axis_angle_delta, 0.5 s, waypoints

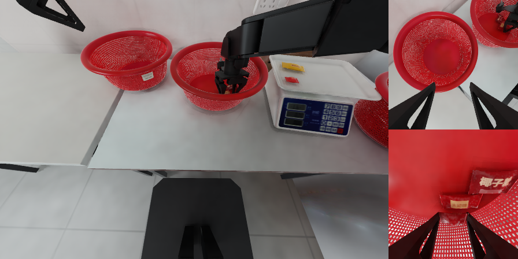R 561 -112 31, -25 -7 -97, 25 -97 0, 51. L 593 331 244, 36 -36 -86, -71 -70 0, 66. Base. Camera 221 25 348, 49 0 -87, 1 -100 1

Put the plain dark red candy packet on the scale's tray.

right position: 0.0 -2.1 13.5; rotation: 0.10 -0.11 0.99 9.6; gripper: 4.8
left position: 0.0 0.0 0.0; gripper: 6.5
base: 0.0 0.0 0.0
